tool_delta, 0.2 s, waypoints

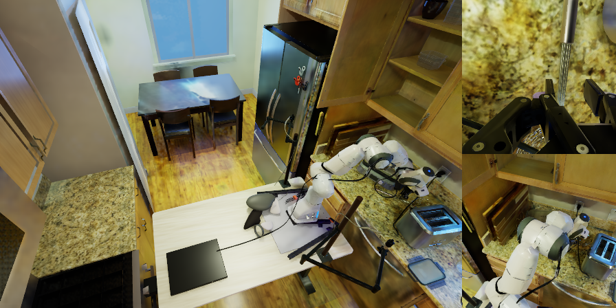R 1220 1344 1033, 13 97 23, 53 -26 81, 34. Camera 1411, 0 67 74, 100 0 0

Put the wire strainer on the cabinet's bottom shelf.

R485507544499498502501
